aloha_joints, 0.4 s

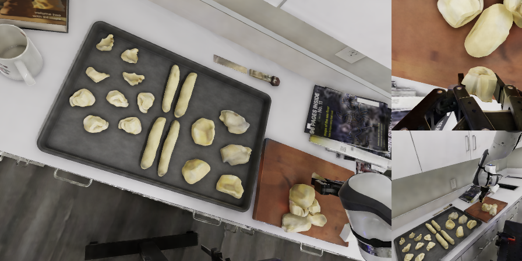R joints -42 19 -1 -134 26 166 -63, 414 -400 105, 25 -10 -96, 10 99 -8, 38. Camera 449 200 724, 19 -32 -93, -7 -95 32
[-0.730, 0.335, -0.023, -2.333, 0.449, 2.902, -1.108, 0.43]

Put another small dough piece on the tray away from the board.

[-0.690, 0.255, -0.065, -2.384, 0.398, 2.848, -1.039, 0.01]
